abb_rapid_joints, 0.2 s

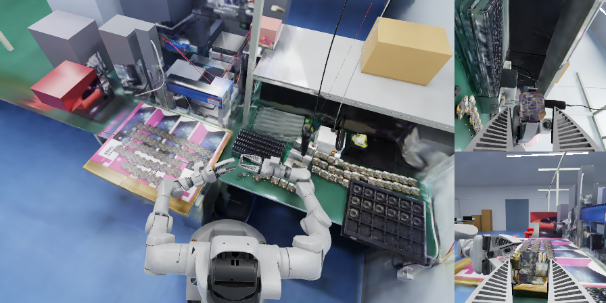R joints -37 -34 -45 -44 52 27 72, 586 -54 177, 28 96 -3, 96 -28 0, 55. L joints 47 18 9 -47 -75 68 -49, 569 -2 169, 41 -90 14, 4 17 98, 61. Camera -145 30 1332, 57 0 -82, 3 -100 2
T_ROB_R: MoveAbsJ [-36.6,-33.6,-44.9,-44.1,51.5,26.9,72.5], vmax, fine, tool0;
T_ROB_R: g_MoveTo 54.6;
T_ROB_L: MoveAbsJ [47.0,18.3,9.2,-47.2,-75.1,68.2,-48.7], vmax, fine, tool0;
T_ROB_L: g_MoveTo 60.8;

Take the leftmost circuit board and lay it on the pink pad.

T_ROB_R: MoveAbsJ [-36.6,-33.8,-45.0,-44.1,51.6,26.8,72.6], vmax, fine, tool0;
T_ROB_R: g_MoveTo 44.3;
T_ROB_L: MoveAbsJ [47.1,18.3,9.2,-47.6,-75.0,68.3,-48.5], vmax, fine, tool0;
T_ROB_L: g_MoveTo 61.9;
